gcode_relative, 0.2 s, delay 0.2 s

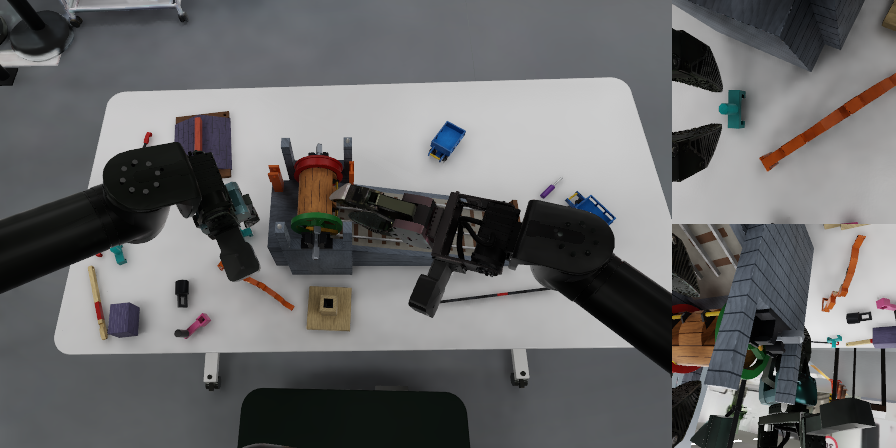R 467 22 179, 36 86 -35, 0 37 93, 75. L 477 218 58, 17 8 -98, -43 90 0, 31. Camera 146 -4 860, 39 4 -92, 2 -100 -4

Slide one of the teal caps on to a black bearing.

T1 G91 G1 X0.0 Y0.0 Z0.0 A0.0 B0.0 C0.0 S76.4
T2 G91 G1 X1.5 Y0.4 Z-8.4 A0.0 B0.0 C0.0 S27.9
